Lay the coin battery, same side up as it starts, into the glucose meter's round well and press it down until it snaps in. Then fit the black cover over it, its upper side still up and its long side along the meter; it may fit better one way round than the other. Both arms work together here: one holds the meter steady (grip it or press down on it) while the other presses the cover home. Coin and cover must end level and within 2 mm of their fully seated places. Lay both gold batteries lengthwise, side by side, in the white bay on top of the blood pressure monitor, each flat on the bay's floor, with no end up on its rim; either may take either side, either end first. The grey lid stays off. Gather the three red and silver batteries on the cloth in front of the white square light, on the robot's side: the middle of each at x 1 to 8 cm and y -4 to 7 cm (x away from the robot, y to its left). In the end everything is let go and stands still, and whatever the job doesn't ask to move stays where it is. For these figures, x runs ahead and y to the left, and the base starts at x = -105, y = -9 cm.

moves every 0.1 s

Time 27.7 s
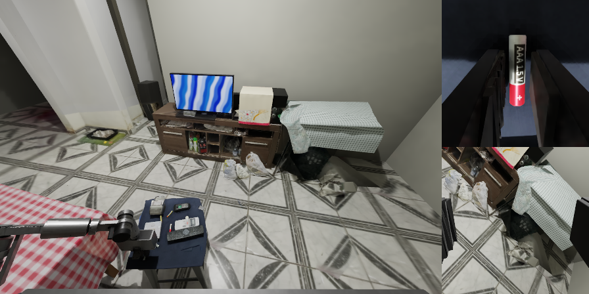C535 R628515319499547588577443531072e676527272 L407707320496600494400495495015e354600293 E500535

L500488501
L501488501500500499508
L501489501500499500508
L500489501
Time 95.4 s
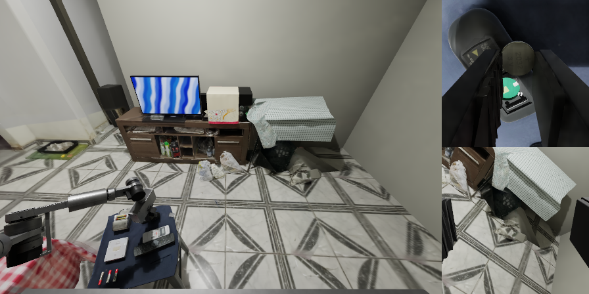C536 R628518321499547588577443530072e677530274 L400701363494600505489505401018e363602306 E500536

L491498506501477499500e499498501
L492498505501480499500e499498501
L494498505501483499500e498499500
L495499503501487499500e499499500
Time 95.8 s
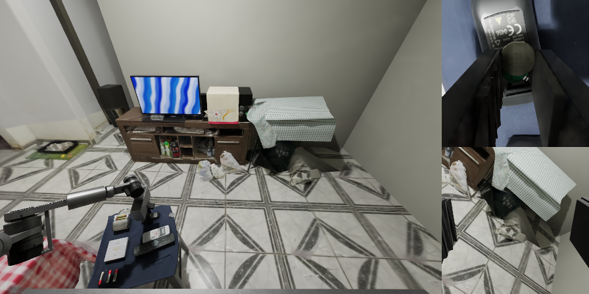C536 R628518321499547588577443530072e677530274 L396700365494600505518506402018e363601306 E500536

L497500502501493500500e499499500
Le500500500
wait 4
L497501499
L495501498
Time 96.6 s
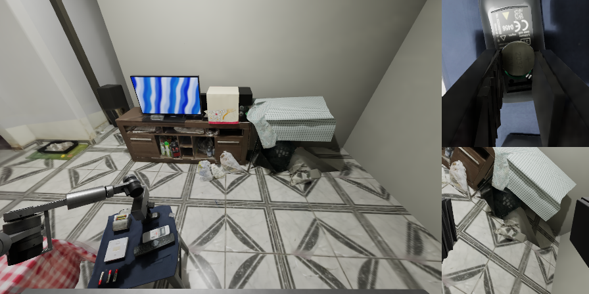C536 R628518321499547588577443530072e677530274 L395700366493600505523507403018e362601306 E500536

L496501498
L497502499
L497502500
L496501499
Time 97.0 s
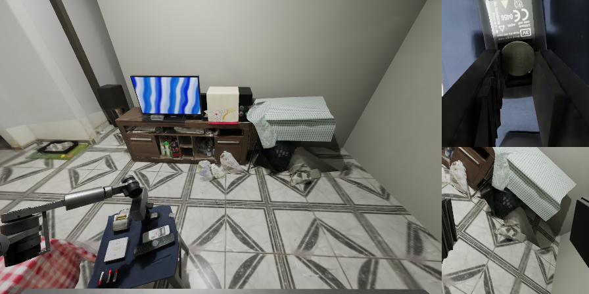C536 R628518321499547588577443530072e677530274 L394701365493600505523507403018e361601306 E500536

L496501499
L497501499
L497501499
L498501499
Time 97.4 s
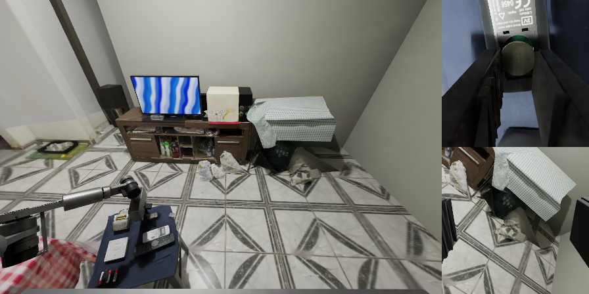C536 R628518321499547588577443530072e677530274 L392701365493600506523507403018e361601305 E500536

L499502499
L500503499
L501502500
L500502500
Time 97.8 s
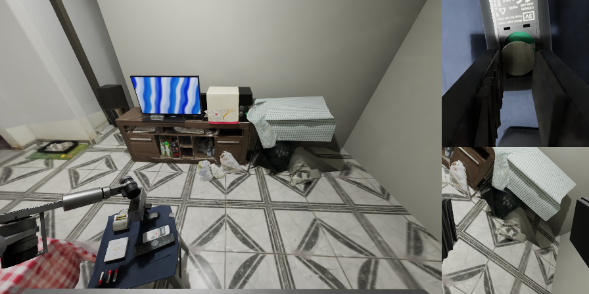C536 R628518321499547588577443530072e677530274 L392701365493600506523507403018e360601305 E500536

L500502500
L501503499
L501503499
hold
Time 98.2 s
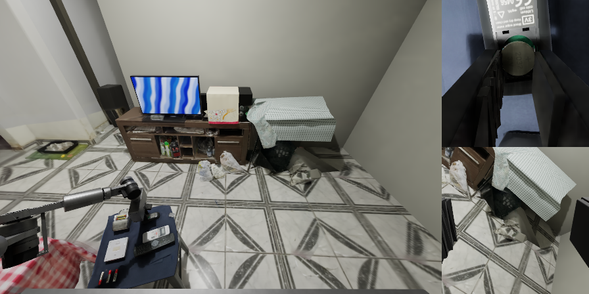C536 R628518321499547588577443530072e677530274 L392702365493600506523507403018e361601305 E500536

L499502500
L500502500
L500502500
L500502500
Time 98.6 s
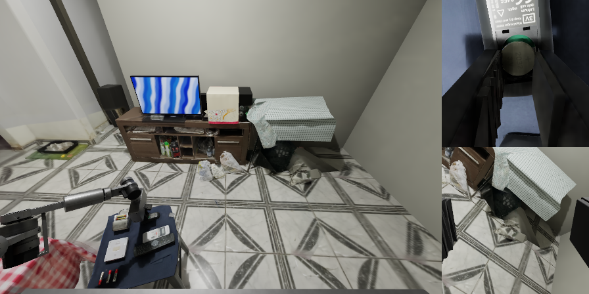C536 R628518321499547588577443530072e677530274 L392703365493600506523507403018e361602305 E500536

hold
hold
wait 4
L500500500500500499514
L500500500500500499508
